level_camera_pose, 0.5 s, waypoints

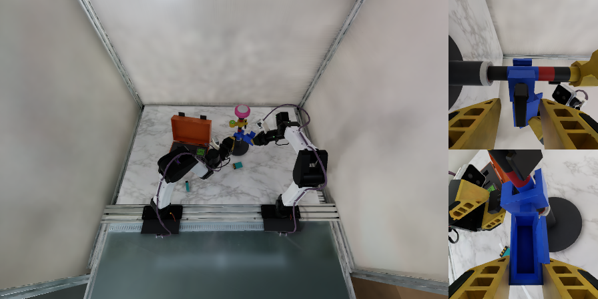R 181 811 530, -74 65 18, 54 42 73, 27. L 70 826 534, 60 -1 80, -2 -100 0, 38. Camera 969, 2 87 50, 100 -2 0
R545703382426565518554542573027 L518707383560499580498400500038

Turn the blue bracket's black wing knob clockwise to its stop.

R545703383426564518554542573000 L518707384560499580498400500000
